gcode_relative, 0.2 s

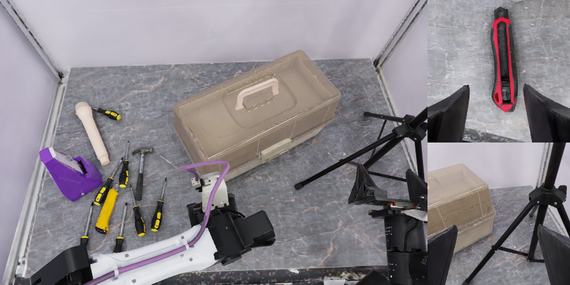R 223 -293 305, 98 -14 13, -14 -99 -2, 89. L 189 44 92, 61 18 -77, 25 -97 -3, 57. Camera 28 37 842, 45 0 -89, -3 -100 -1

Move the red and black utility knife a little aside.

T2 G91 G1 X-0.1 Y0.1 Z-0.5 A0.0 B0.0 C-0.1 S57.7
